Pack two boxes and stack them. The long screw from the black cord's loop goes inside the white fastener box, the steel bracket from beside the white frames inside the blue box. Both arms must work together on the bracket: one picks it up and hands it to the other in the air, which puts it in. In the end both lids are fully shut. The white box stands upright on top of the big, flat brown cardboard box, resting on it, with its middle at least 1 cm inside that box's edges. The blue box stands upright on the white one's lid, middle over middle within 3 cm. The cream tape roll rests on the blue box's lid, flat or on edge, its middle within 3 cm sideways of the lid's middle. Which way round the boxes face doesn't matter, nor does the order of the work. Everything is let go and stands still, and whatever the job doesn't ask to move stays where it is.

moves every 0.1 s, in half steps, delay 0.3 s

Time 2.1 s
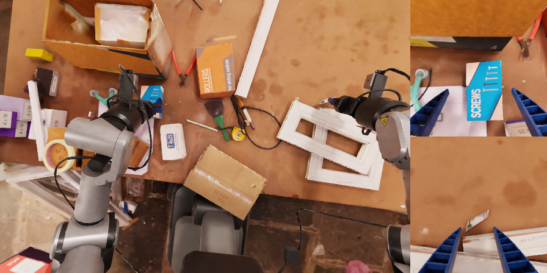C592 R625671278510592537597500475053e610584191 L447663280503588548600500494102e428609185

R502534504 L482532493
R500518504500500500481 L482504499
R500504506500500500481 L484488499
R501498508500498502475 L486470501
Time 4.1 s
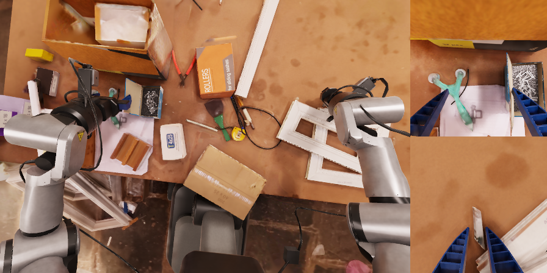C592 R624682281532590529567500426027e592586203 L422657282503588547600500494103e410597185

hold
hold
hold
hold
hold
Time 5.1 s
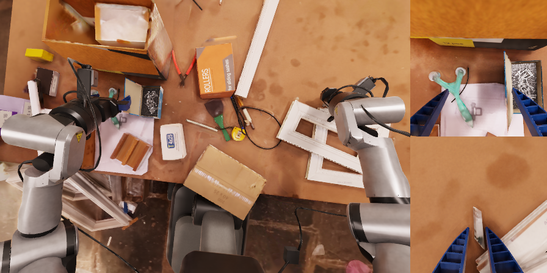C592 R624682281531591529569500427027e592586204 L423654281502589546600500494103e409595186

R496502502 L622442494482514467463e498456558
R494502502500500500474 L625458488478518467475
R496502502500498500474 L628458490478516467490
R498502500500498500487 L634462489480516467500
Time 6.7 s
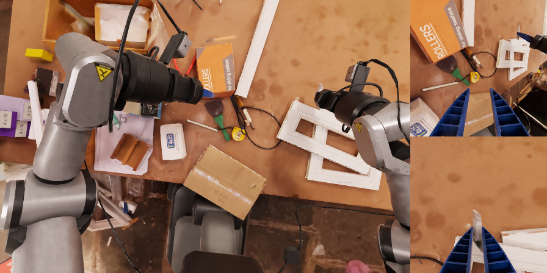C592 R599658282505590544599502484014e609586189 L503624274565576499574435483033e429583218

R388448499508444505490
R377458488504480526490
R367462483497516546490 Le480468507
R360468475493524553490 Le478464507
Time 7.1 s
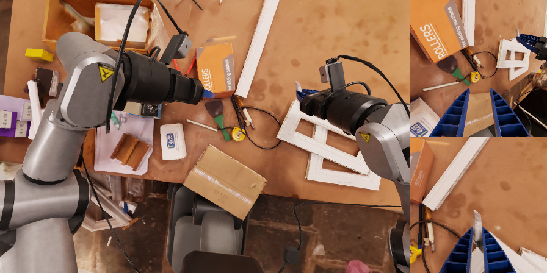C592 R576648281482587545595503532014e612584189 L503624274565576499575436482033e427580219

R360470473495524552490 L494504500
R360472471495526552490
R360474469493526553490
R366474471495524550490 Le488474505
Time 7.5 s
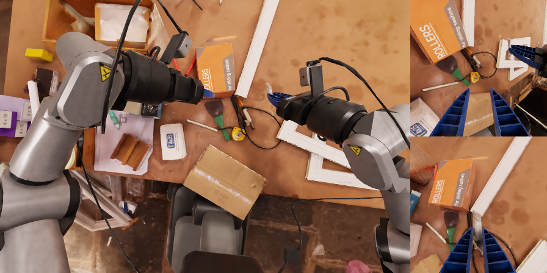C592 R549640277459579546591533524014e607589188 L503624274565576499575436482033e425577220

R372474472495522548490e421568453 Le488472507
R404482478496516536490e427552461 L496502502
R435484486498512526490 L500500500
R472492494499506512490
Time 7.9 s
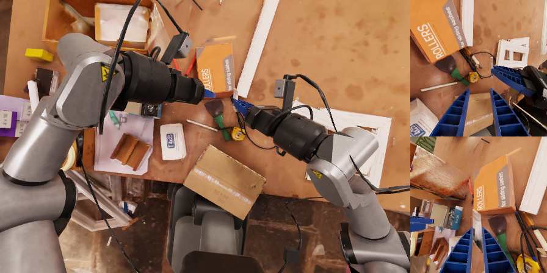C592 R521635272443562553576565505014e597601181 L504624274565576499574435483033e424575220

R490496497
hold
hold
hold
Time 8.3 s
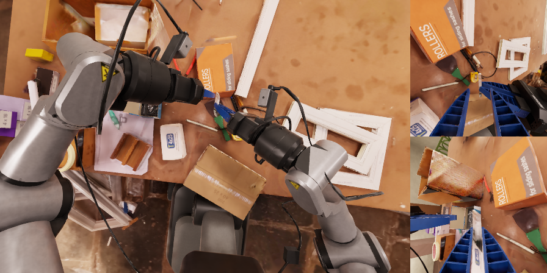C592 R509633269438554556565576499014e588608175 L504624274565576499575436482033e424574220

hold
hold
L512514499500500500492
L522528501500500500492
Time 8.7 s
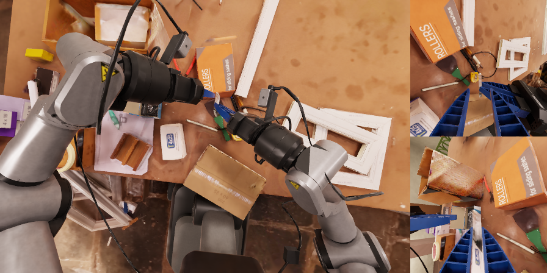C592 R509633269438554556565576499014e588608175 L504624274565576499575436482033e424574220

L530540498498502500495
L532542498
L528534498
L522524499
L510514501500498500476
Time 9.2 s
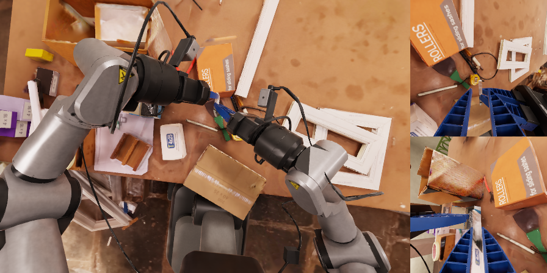C592 R509633269438554556565576499014e588608175 L508630274565576498574436482025e427576221

L504506500500500500476
L500502498500500500489
hold
hold
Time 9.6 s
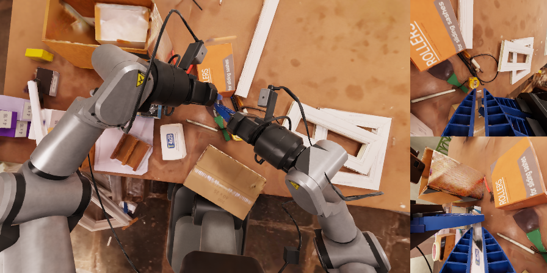C592 R509633269437554556565576499014e588608175 L512634274565576498574436482009e430578222

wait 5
R500500502500500500514
R500500502500500500514
R500500500500500500510
hold
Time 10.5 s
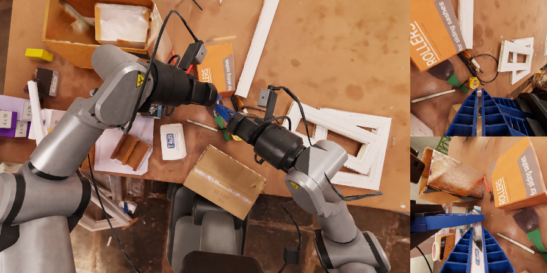C592 R509633269437554556565576499015e588608175 L512634274565576499574436482005e430578221

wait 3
R517488485
R532474472
R558478468497494488486 L470504506505496510496
R576492467495486478486e548476503 L443508512507492522496
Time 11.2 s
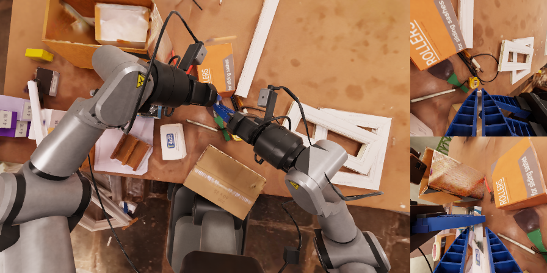C592 R509632269437554556565576499026e589608175 L512634274565576498574436482005e429578221

R584522491492476462492e549458543 L399514519514488535496
R581552509487468451500 L373516520519486545496
R581564517486464445500 L359516521521486549496
R579566517487466447500 L359516519519486549496
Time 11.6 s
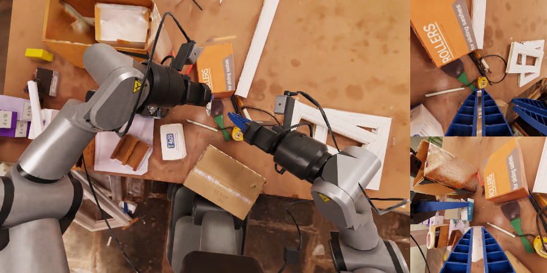C592 R521631262439563548573568502013e596604175 L503635275556582504582445483005e425575220

R577566515485466447500e508424586 L359522521519484551496
R577566513484466445500e495424584 L361528521521484553496
R585566517486464443500 L385554513512490531496
R579566515484464445500 L404578510505498512496
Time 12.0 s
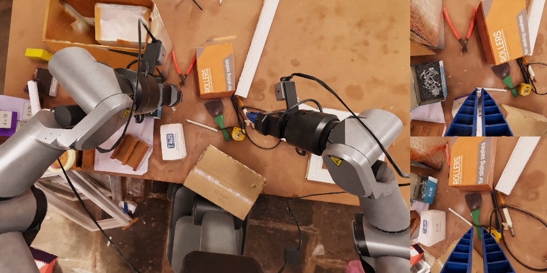C592 R537644263458587527591538518013e600592191 L474639280523595522597479489005e415568217

R559574512487474459500 L426574505500496506496
R541580507490482471500e450482537 L454556499
R522568501495492484500e469488522 L484528501
R514548505499498492500 L492512497
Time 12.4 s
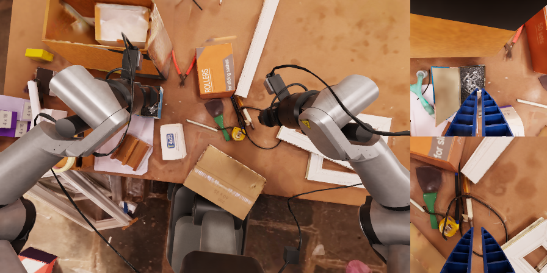C592 R553659266490599510592506540013e594582205 L453651284503595531600499493006e411568213

R504526502 L494510494
R502508500 L493510492
L493510492
L493510492
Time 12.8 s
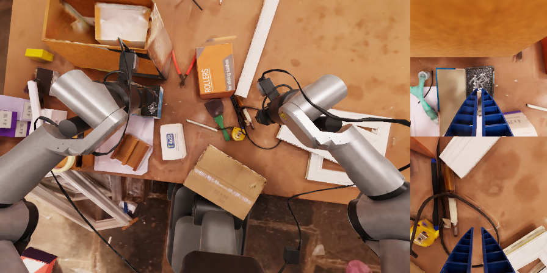C592 R557671267499600506590498545013e588581209 L450654285502595532600500494006e411570212

L493510492
L493510492
L493510492
L493510492
L493510492
L493510492
L493510492
L493510492
L493510492
R502518500500502500500 L491534493496506500496
R502536502500506500500 L491558491496512500496
R500546496498508500500 L493586482494508500496
R500542494498506500500 L497610486492502503496
R500500500500500500500 L500500500500500500496
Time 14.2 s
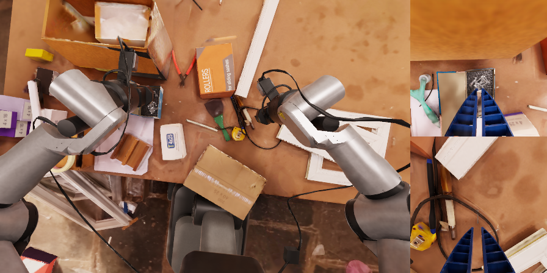C592 R558673267499600507590498544013e587581209 L449654286504594533600500490006e410570212

R500500500 L500500500500500500496
R500504502 L492516507
R500508496 L496504500
R498502498 L498494502
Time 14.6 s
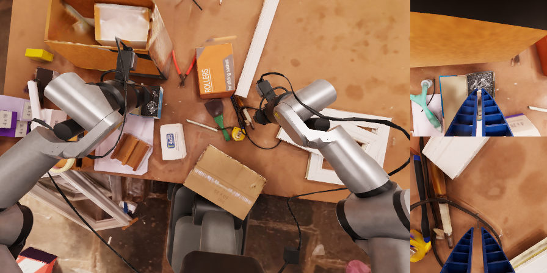C592 R558678267500600507591497542013e584583209 L449653288505593537599499488006e409570211

R498502498 L498496502
R496502498 L498496502
L498496502
L498496502
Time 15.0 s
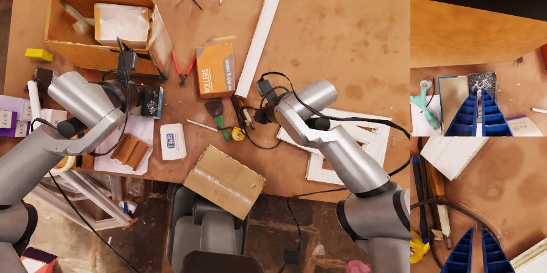C592 R558678268500600507591497542013e584583209 L449655288505593536599500488006e410571211

hold
hold
hold
hold
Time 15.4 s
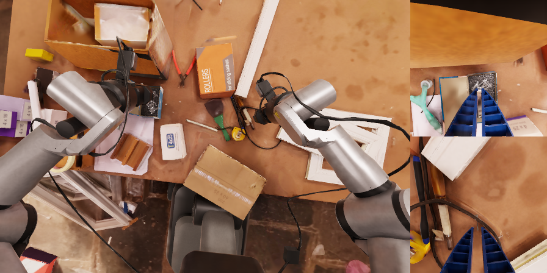C592 R558679267500600507591498542013e583583209 L448655288505593536599500488006e410570211

R500504498500504500500
R500510494500506500500
R500518494
R500524496
R502518498
R504508498
R502502500498500500488
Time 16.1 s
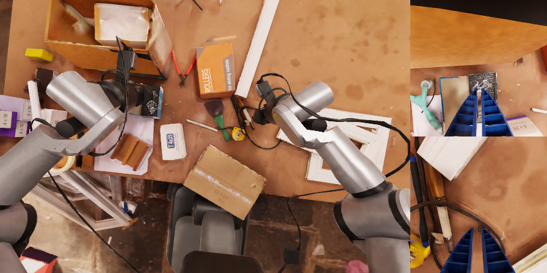C592 R557681267499600507592498539013e583584209 L448654288505593536599500488006e410570211

R500502500500500500488
hold
hold
hold
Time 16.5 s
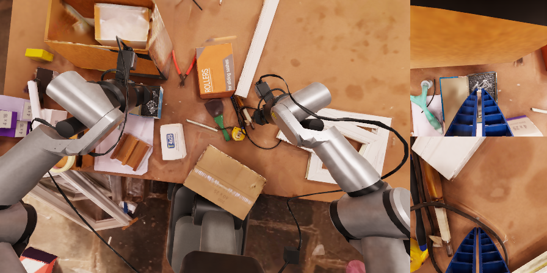C592 R557683267499600507592498539003e581585209 L448654288505593536599500488006e410570211

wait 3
R499498490 L499502482510500499496
R497496482 L498504466518500499496
R493488482 L497538458514502499496
R493480486 L500562466512500497496
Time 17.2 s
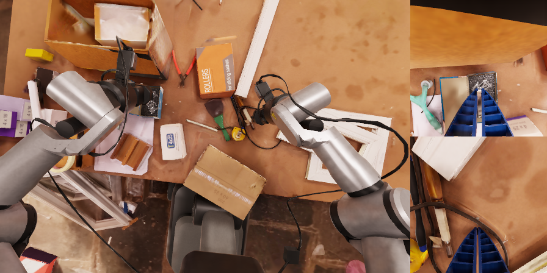C592 R557683267499600507592498539002e582585209 L449654288505592538599500488006e409571210

R495454492 L500568474e504556468
R498432496 L503564484e515558477
R494432504 L500544496
R494444506e525460514 L498532496
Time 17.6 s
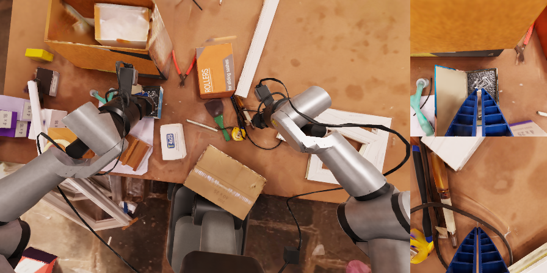C592 R557681264500600507592498539002e586585207 L448659283506587549599500489006e404573204

R496470504e515464515 L500516498500500500514
R505488508 L500508496498500502512
R498496502 L500480496498500500508e497506488
R496496502 L502454498e489498487
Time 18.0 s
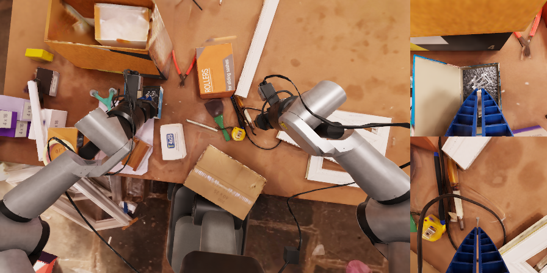C592 R556669262499600506592499538002e592580208 L448668282506587548599500488007e407581201

R496496502 L496440496500500498516
R498496502e503480510 L484440493500500500516
Re503476512 L478444495500500502527
R504498504 L480450495500500500520
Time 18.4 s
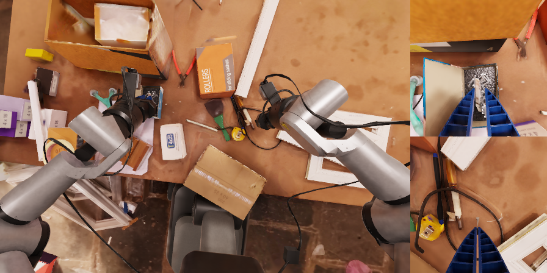C592 R557668263500600507592498539002e593577209 L448662281506588548599500488019e405580200

L484464497502500500518e485486485
R496500496 L486474497502500500510e491496487
L494492494498500500505
L498500498
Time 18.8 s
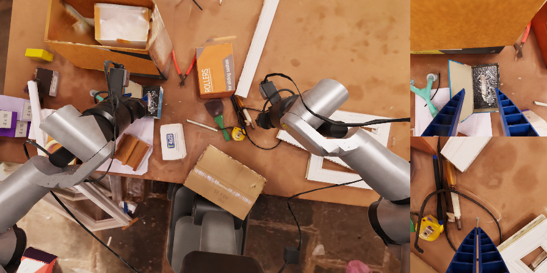C592 R557668263500600507592497539002e593575210 L445651280506588548599500488051e401573198

hold
L500504498
L498504498
L500504498
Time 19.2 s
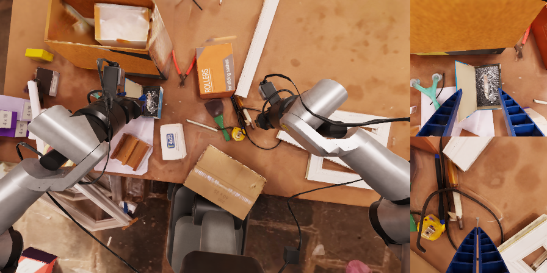C592 R556668263499600507592498539002e593575210 L443648280506588548599500487058e400573197

L500504498
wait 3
L474504500
L450506499
L440524500
L448542501
L494544494
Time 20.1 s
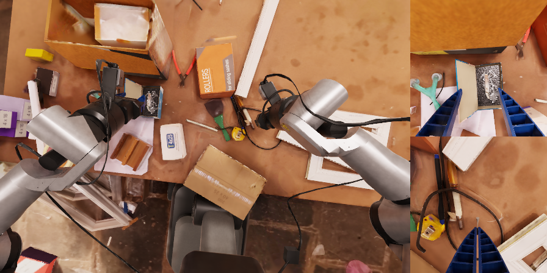C592 R556667263500600507592498539002e593575210 L441649280507588547599500487058e399573196

L538536492
L574510493
L584488497e529540514
L588498500502502498489e539550516
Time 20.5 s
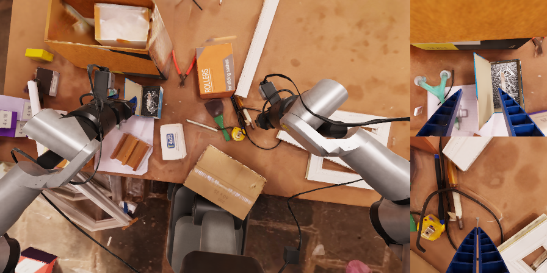C592 R556667263499600507592498539002e593575210 L435657280505588548599501488058e399574194

L584516503502500498489
L562538498502500498484
L542550497500502498489
L520550495498500500493
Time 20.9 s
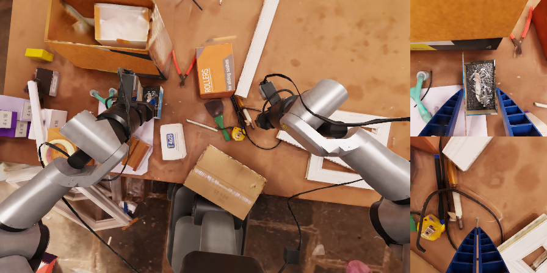C592 R556667263499600507592498539002e593575210 L450658278505588547599500488051e405583197

L512540497e525538486
L504526498e517530483
L500518496
L498506502
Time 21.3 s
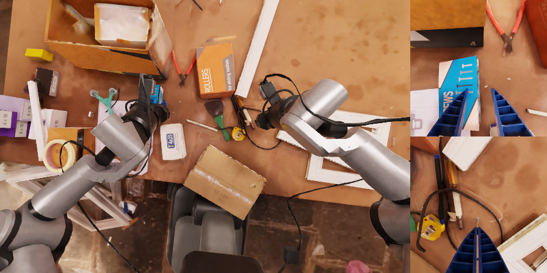C592 R556667263499600507592498539002e593575210 L458667278506588548599500488037e412590198

L498506500
L498478498
L498452498
L502432496500514502540
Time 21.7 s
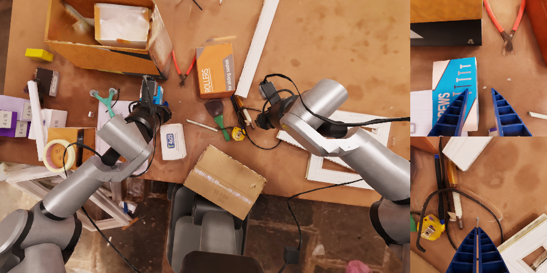C592 R556667263499600507592498539002e593575210 L459670278506588548599500488037e413593196

L507430490500528504540
L505454486499546508540e470462500
L505478486497560508533e474464502
L505490480495562508520
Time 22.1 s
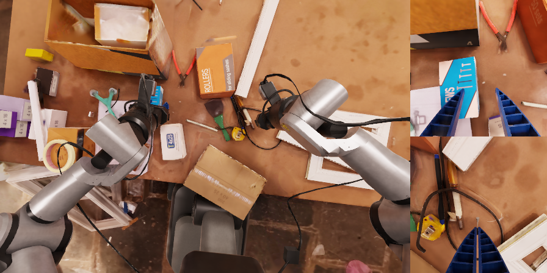C592 R556667263499600507592498539002e593575210 L459661276508589546598501481060e410589197

L503494478493562510508
L505496478493562510500
L505494480495562510500
L505496478495562510500
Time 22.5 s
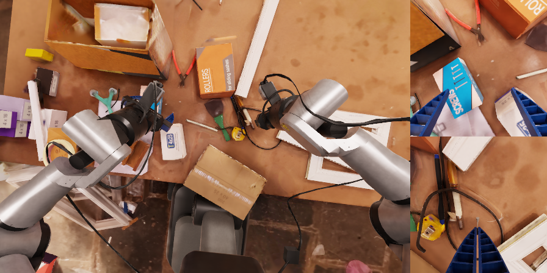C592 R556667263499600507592498539002e593575210 L461657271521591536580505440101e405581198

L504496476495564510500
L506496474493564510500e515498521
L506494476493562510500e520502525
L513494477499562508500
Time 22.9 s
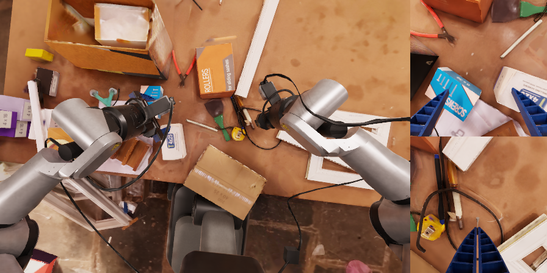C592 R556667263499600507592498539002e593575210 L462657265527594519542506409102e405576202

L511494479505562510500
L510498475507564510500
L512496475509566507500
L508496473509564507500
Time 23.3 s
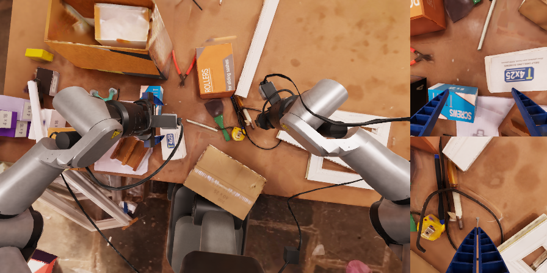C592 R556667263499600507592498539002e593575210 L463657259524597504495505400102e407576206

L506496476511564509500
L506496476511564509500
L508496473510564507500
L506496474510564507500e499476510
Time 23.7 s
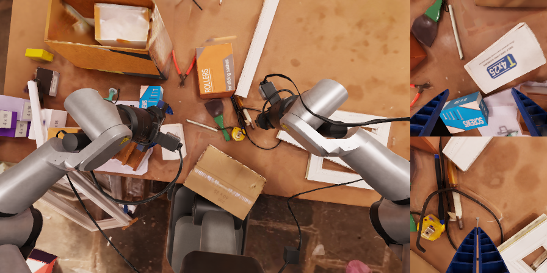C592 R556667263499600507592498539002e593575210 L465657254519598499448509415102e408574208

L506498474509566509500e501476512
L505496478509562509500
L507496480509556507500
L505498484506540506500
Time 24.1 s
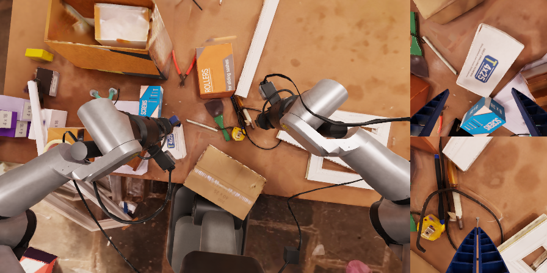C592 R556667263499600507592498539002e593575210 L467657248512599499414510450102e408572209

L503498488504528504500
L500496496504514502500e498484504
L500496500e498486504
hold
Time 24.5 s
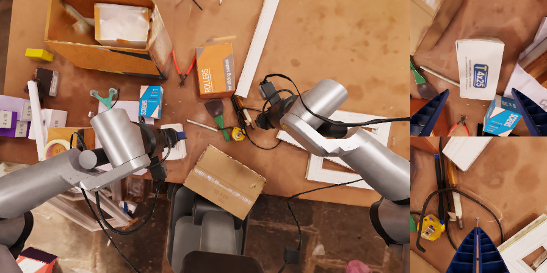C592 R556667263499600507592498539002e593575210 L468657244507600500402507484102e409570210

hold
hold
hold
hold
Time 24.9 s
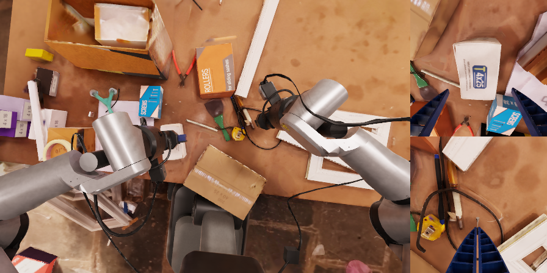C592 R556667263499600507592498539002e593575210 L468656243507600501401507488102e408569211

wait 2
L502508476
L507514449
L505544450
L502568468
Re499486508 L499568480
Re499484508 L493558490
R504500504 L486528497
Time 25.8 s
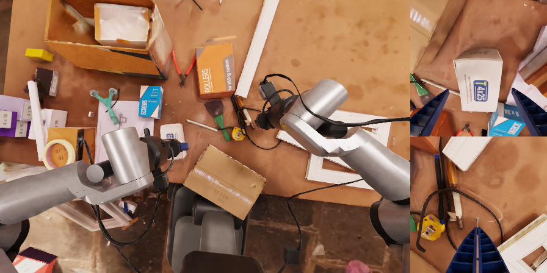C592 R556667263499600507592498539002e593575211 L469662237507600503401507488102e408571209

L480504493
L484482497
L488472499
L484458503
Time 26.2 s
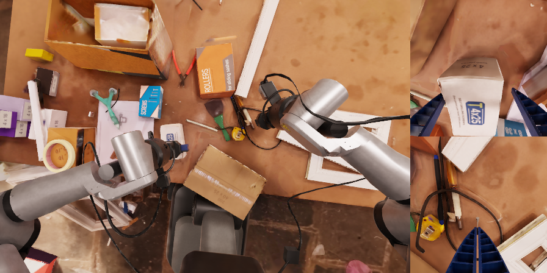C592 R557667263500600507592497539002e593573211 L467670235507600502401507488102e408575207

Re499486508 L480448503
R485482491502490506499e520476501 L468446504
R475462482507478510499 L460450503
R436444466513462519499 L452460501
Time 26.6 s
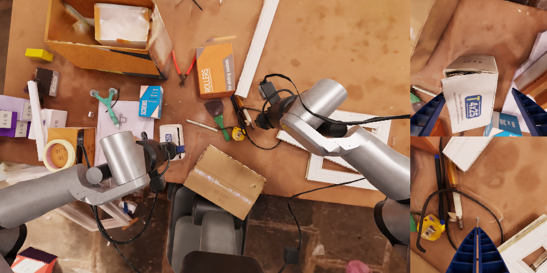C592 R556668263499600507592498539002e594572211 L465664235507600501401507488102e405570206

R409434456518452527499 L448470501
R387448453511462521499 L442482498
R379466456507476514499 L438492496
R363482459507478512499 L439492494
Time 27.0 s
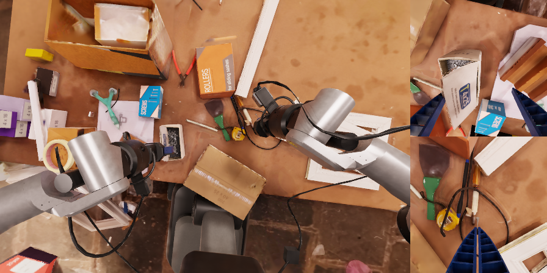C592 R547659258488598513582503557002e599568210 L456654235507600501401507488102e399561202

R363496461505480510499e435536518 L443490494
R361502461503480510499e425540517 L451458485
R361500461503482512499 L458430475
R363500465505482512499 L470450470
